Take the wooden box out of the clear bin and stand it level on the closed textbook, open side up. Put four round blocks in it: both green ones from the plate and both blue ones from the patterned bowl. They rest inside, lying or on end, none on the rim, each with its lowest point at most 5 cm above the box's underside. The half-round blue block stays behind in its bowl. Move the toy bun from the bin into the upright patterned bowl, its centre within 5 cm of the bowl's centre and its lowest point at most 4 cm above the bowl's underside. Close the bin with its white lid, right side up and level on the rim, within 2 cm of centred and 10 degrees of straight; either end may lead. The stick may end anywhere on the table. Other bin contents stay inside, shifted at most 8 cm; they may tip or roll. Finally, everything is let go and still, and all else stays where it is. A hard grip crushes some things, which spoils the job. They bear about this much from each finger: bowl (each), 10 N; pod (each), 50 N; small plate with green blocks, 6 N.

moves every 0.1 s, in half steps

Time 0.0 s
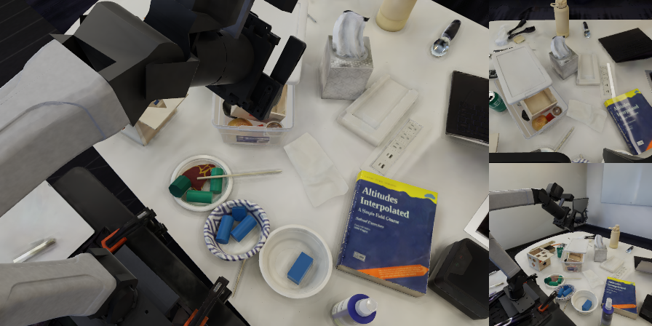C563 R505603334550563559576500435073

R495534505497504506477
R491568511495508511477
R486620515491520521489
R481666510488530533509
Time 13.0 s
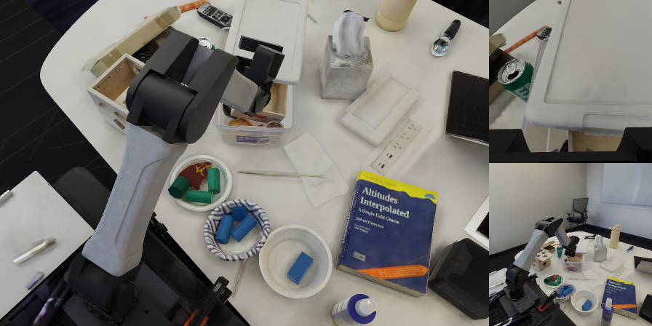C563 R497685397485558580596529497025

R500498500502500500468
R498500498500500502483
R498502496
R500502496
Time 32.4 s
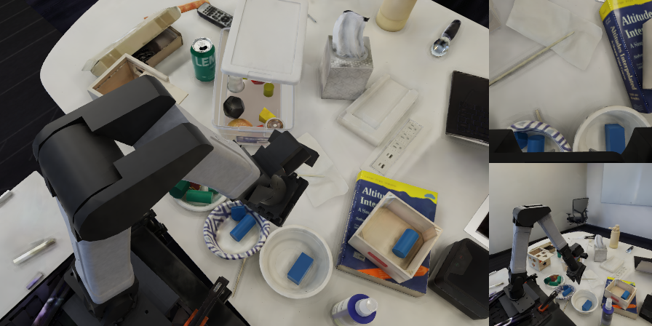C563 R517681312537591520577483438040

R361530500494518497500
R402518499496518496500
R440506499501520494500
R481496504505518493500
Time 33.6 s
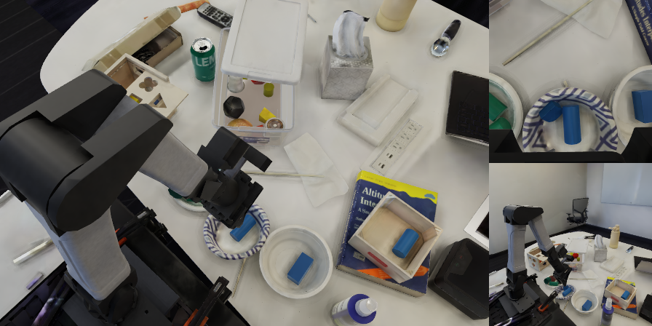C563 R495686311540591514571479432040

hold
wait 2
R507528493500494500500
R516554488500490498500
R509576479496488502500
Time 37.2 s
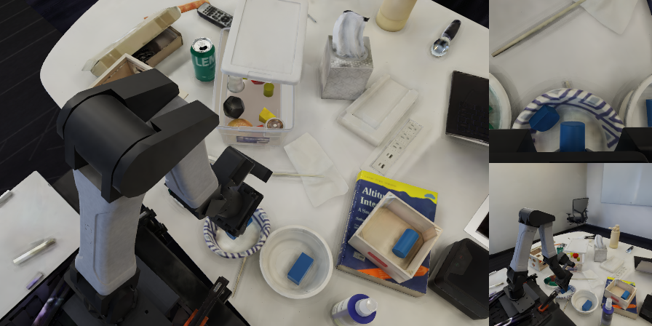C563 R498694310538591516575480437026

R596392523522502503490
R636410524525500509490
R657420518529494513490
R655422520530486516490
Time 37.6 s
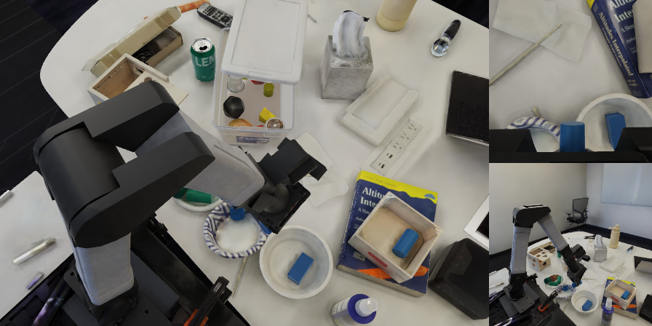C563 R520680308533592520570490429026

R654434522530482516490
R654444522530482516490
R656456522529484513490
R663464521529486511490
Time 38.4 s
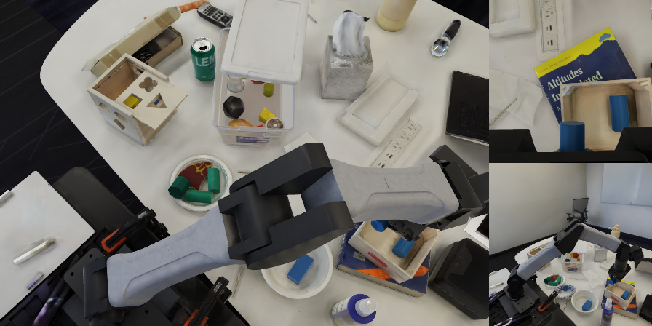C563 R572673308514591540570520431026

R554562522510488501490
R527578527506488499490
R507574523504490500490
R508566521502492498490
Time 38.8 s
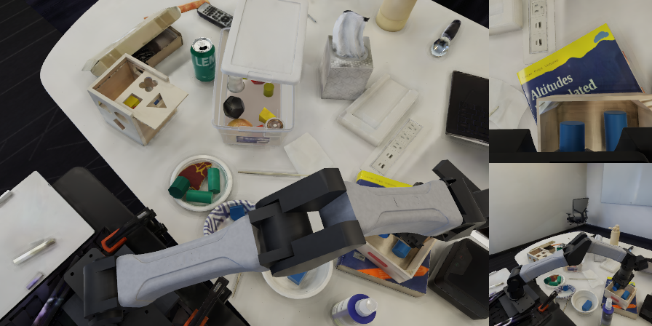C563 R576686308511590541570522433026

R504550519502494498490
R502540516502494496490
R502522516502494496490
R496514516502494498490
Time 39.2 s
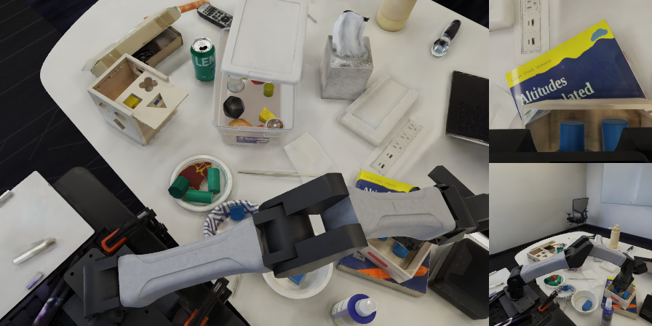C563 R577691308513590542571521433026

R490514515502494502490
R490514515502494502490
R490514515502494502490
R490512515502494502490
R492510513
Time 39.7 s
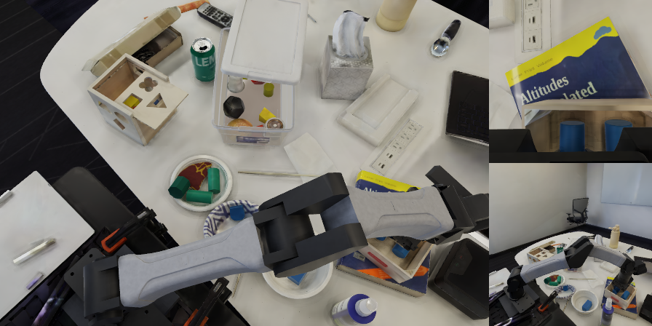C563 R577692309511590542572522434026

R495504511
R499500506
hold
R502496498
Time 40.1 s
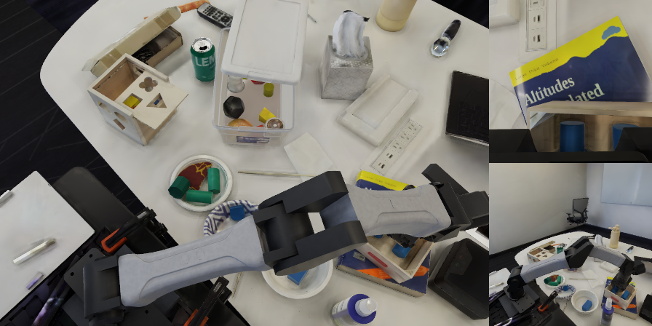C563 R576693310510590543573523435026

R502496498
R502496498
R502496498
R502498498
R502498498
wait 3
R502498500500500500514
R502498500500500500510
R502498500500500498508
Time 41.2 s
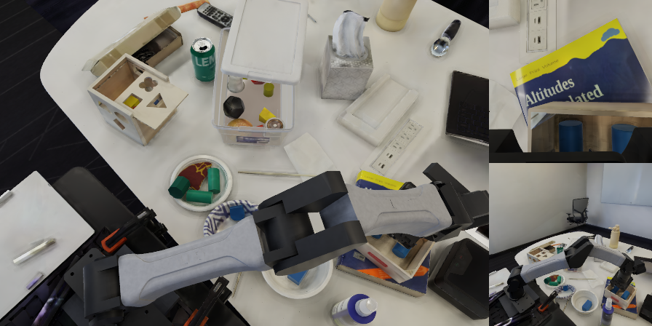C563 R576692311511590543573522435036

hold
R496504500
R494504497
R494504497
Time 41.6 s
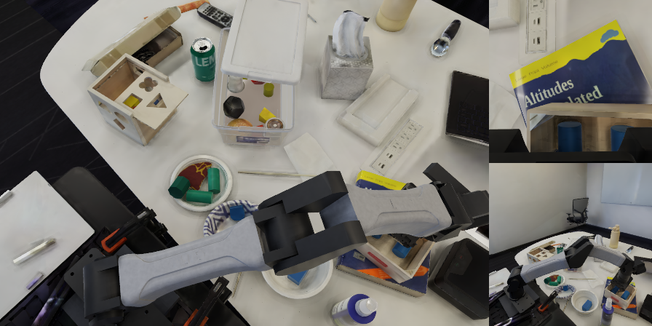C563 R577692311511590543573522435033

R502470496502502498500
R513436493505502493500
R531386492508502483500
R552338488511504475500
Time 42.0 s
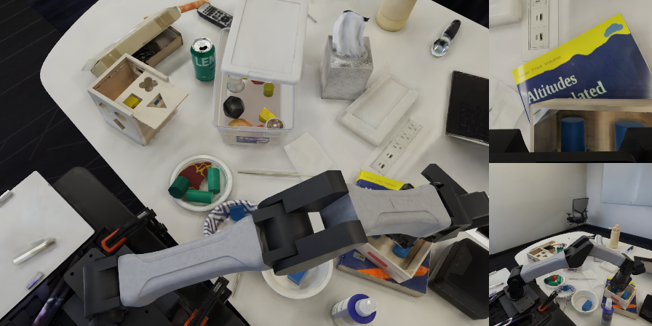C563 R575690310509590544572524435033

R522328505507506471500
R485342522502508468500
R417386537495506477500
R374434546490504485500
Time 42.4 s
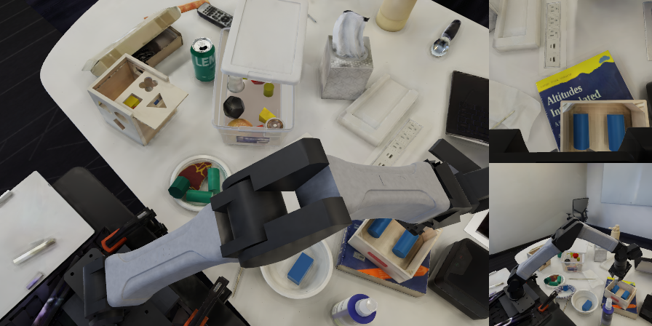C563 R571670313524586545575513435033

R349478549487492492512
R348500541484482496512
R359506534487474494505
R367504533489466491500
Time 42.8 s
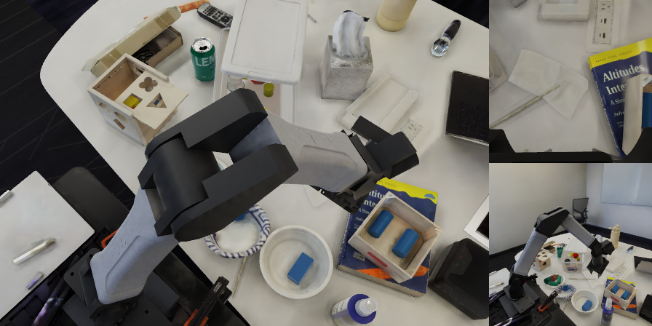C563 R542674321517589542583510445047

R373504534491460487500
R373506538491456487500
R370508541493454487500
R370510541493454489500
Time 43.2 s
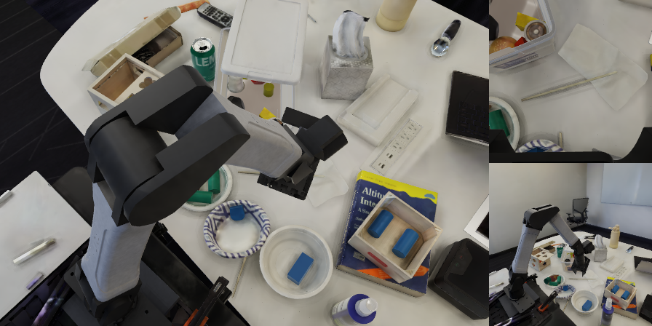C563 R520678327509590542593507464046

R372512543495456489500
R374512546495456489500
R377518540493458491500
R379522536493460493500
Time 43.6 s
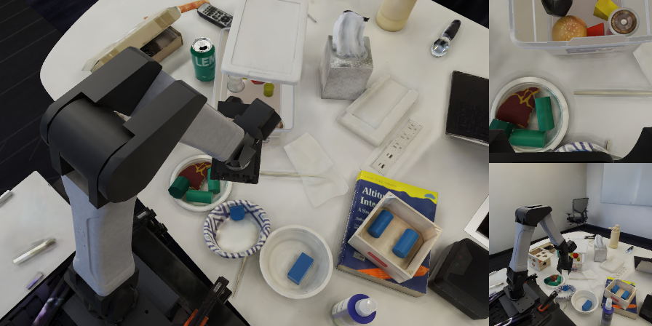C563 R493685335497592539600505495046

R414514528495472493500
R443506520497482494500
R481500510499496494500
hold
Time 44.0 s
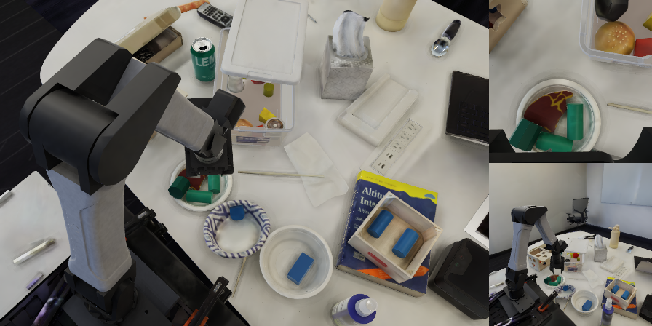C563 R482687338493593537600504509046

R506498501498506496500
R506496501500506496500
R506496501
R504496500
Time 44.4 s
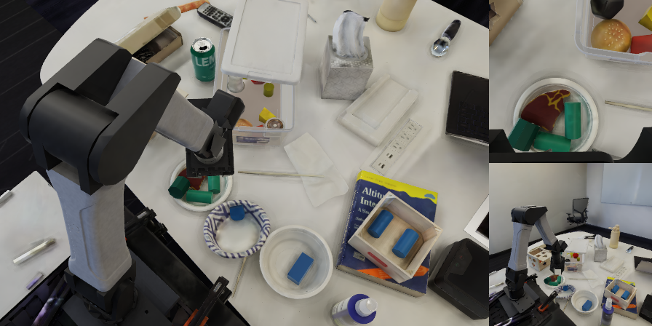C563 R482687338495593537600502507046

R504496502
R504496502
R502494504
R502496504
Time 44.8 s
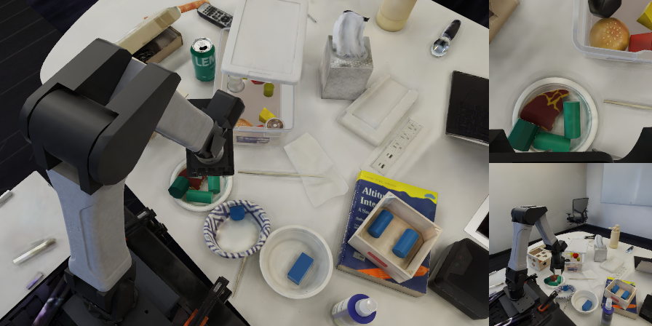C563 R483687338496593537600502506046

R502496502
R500496502
R500496502
R502496502
R502496502
hold
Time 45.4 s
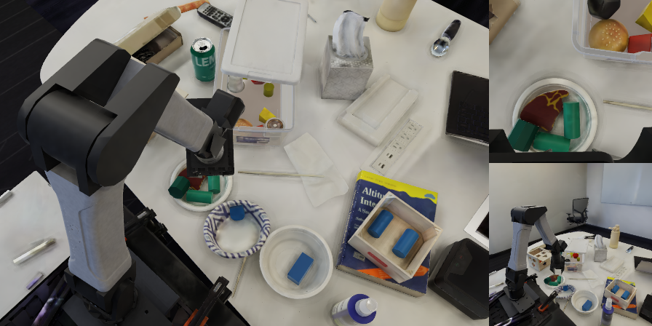C563 R483686338496593537600502505046

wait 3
R499520510
R496538518500498500500
R493562523500498500500
R488584519496498504500
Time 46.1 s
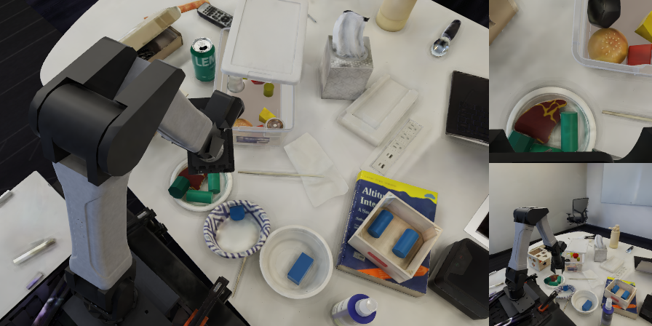C563 R483691342498591540600499507046

R492578513
R497564512498500502500
R501548510
R501540508
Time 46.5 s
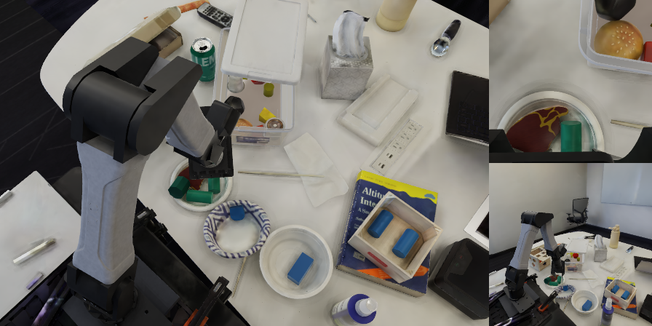C563 R482699343497591541600499508046

R500530504
R500522504
R500518504
R500516504
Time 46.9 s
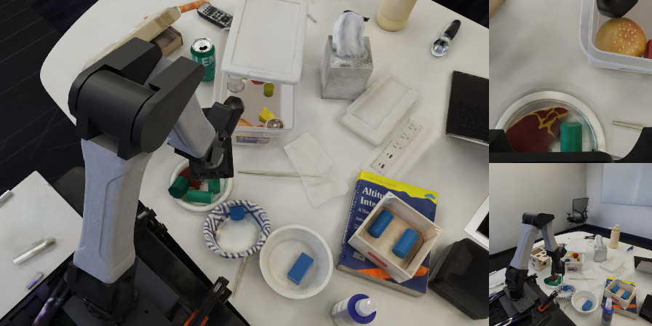C563 R482700343497591541600500508046

R500518504
R498514500
R498508500
hold
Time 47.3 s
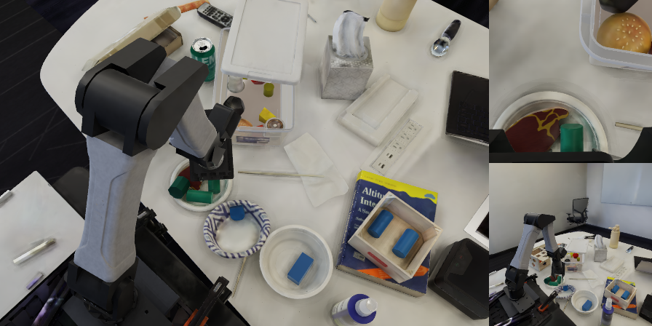C563 R482702343497592539600500508046

hold
hold
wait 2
R498506498500500500488
R498512498500500500488
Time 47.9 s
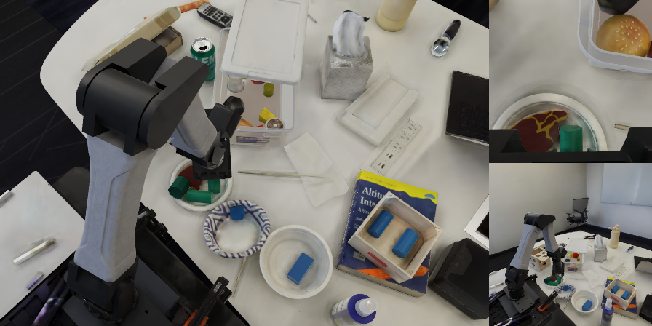C563 R482703344497592540600500507034

R498518498
R498520496
R498514498
R500506502
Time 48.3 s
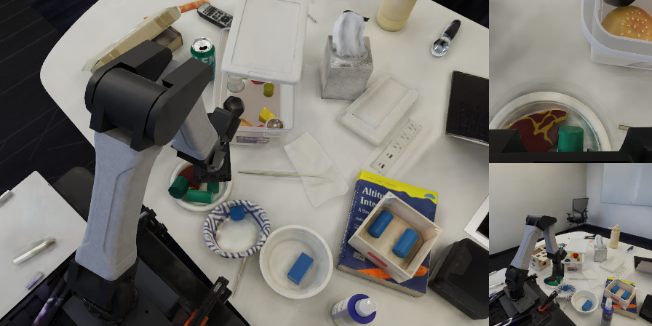C563 R482706343497592539600500507035

R502502502502500500477
R502500502502500500477
R500500500500500500485
R500500498500500500486
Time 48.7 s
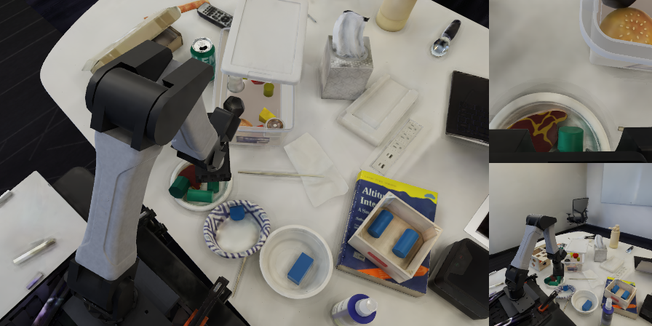C563 R482706344497592540600500507027

R500500498500500500486
R500500498500500500486
R503490506502500498490
R508480515506500497490
R505458507504500498490
R500436496
R521404488504506496490
R542384483507510493490
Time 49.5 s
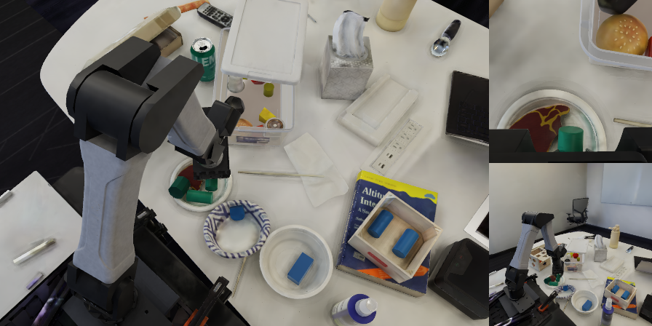C563 R482700342496592539600501507027

R590388472508522487490
R629400461508530483490
R647416445506534481490
R654420441505534478490
